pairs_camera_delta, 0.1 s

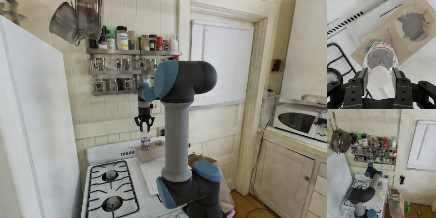R -122 135 1041, 1 97 22, 99 2 -13, 34. Camera 639, -1 -97 -23

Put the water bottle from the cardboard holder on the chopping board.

position x=+0 y=+1 z=-1 grip=-34
